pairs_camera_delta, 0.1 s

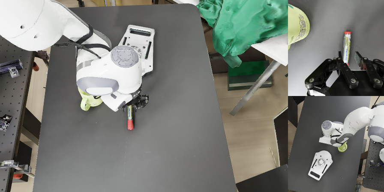R -53 48 944, -1 42 91, 100 -4 3, 38. Camera 910, 1 -44 -90

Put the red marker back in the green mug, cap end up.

position x=+2 y=+20 z=-12 rotation rx=+10.8 ry=-0.7 rz=+0.5 grip=-1
